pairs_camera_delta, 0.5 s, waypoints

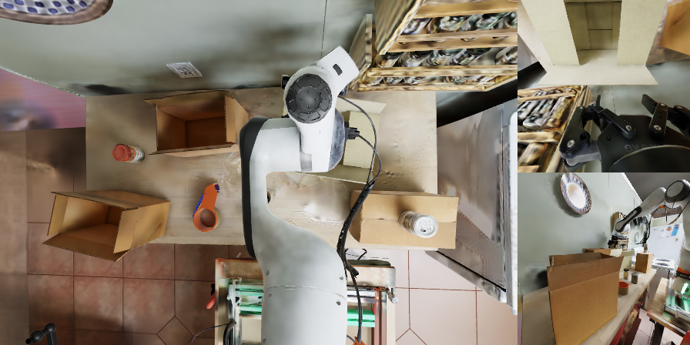R 140 -223 786, 19 -34 92, -98 -15 15, 88. Camera 1062, -14 -1 -99

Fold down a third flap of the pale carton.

position x=+0 y=+44 z=+47 rotation rx=-15.4 ry=-2.7 rz=+2.6 grip=-1
